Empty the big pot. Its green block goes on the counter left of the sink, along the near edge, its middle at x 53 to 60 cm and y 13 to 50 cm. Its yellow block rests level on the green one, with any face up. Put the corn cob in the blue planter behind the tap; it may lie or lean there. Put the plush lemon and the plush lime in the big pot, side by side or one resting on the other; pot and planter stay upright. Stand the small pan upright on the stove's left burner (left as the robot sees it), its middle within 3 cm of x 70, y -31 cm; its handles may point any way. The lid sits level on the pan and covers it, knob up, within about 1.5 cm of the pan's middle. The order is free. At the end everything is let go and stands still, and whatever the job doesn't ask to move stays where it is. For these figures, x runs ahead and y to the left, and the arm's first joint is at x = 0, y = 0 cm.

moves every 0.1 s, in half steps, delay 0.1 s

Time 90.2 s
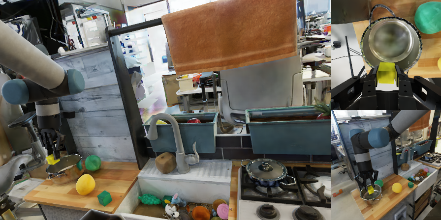C518 R374579413484598485590508457027

R500496500
hold
hold
hold
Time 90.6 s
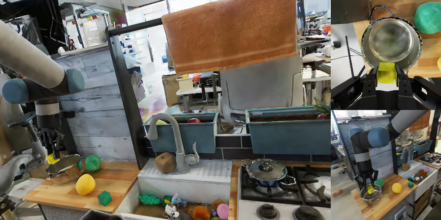C518 R374578414484598485590508457027

hold
R516500494
R560502480500504500490
R615504455500510500490
R663506427500516500490
R685506398501518498490
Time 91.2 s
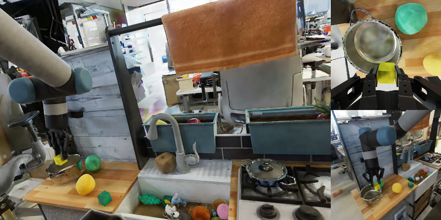C518 R388579408483598486588508453027

R688504376499520497490
R670502364499518497490
R639502367500518500490
R601502387500514500490
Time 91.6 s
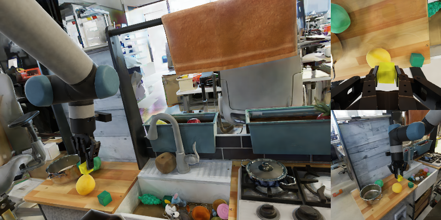C518 R420580385483598487582507443027

R561502425500510500490
R527500468
R507500493
hold
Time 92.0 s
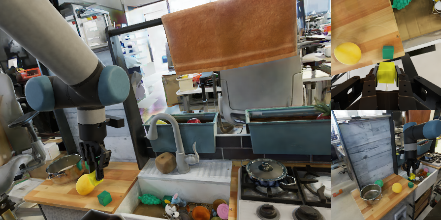C518 R431580372482598488578507438027

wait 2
R502510504
R504520505
R502518504
R503518502
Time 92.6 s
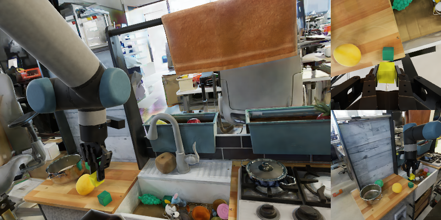C518 R431582373482598488578507438027

R503520502
R502522504
R501522503
R501520503
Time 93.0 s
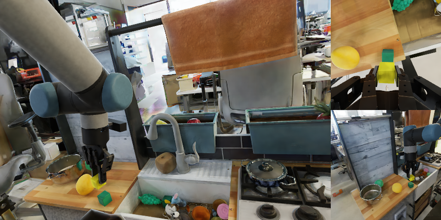C518 R431584373482598488578507438027

R502520501
R502518501
R502518501
R501518503
